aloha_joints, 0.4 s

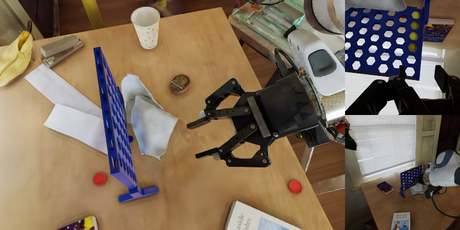R joints -40 6 51 -138 -108 138 127, 601 17 240, 72 -46 -52, 47 87 -13, 47. Camera 714 81 587, -30 -32 -90, -73 68 -1
[-0.696, 0.107, 0.889, -2.409, -1.893, 2.406, 2.214, 0.54]

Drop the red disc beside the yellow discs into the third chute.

[-0.659, 0.024, 0.944, -2.455, -1.440, 2.451, 1.906, 0.53]
